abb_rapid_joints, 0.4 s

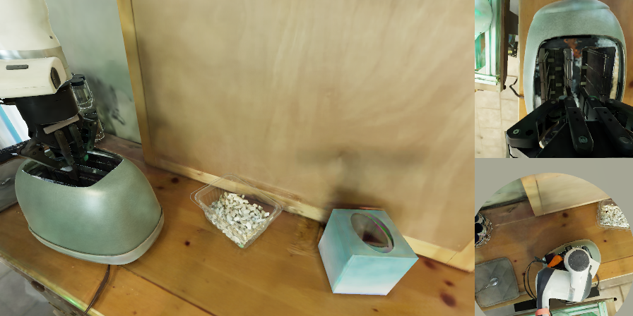R joints -21 -36 3 -151 1 114 62, 330 -105 189, 0 0 -100, 98 19 0, 14. Camera 163 -522 466, 75 35 -56, 45 -89 5
MoveAbsJ [-21.0,-35.7,3.4,-151.0,1.4,113.7,61.7], vmax, fine, tool0;
g_MoveTo 13.7;

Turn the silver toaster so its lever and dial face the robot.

MoveAbsJ [-20.9,-36.2,3.3,-151.5,1.3,114.0,61.8], vmax, fine, tool0;
g_MoveTo 0.0;
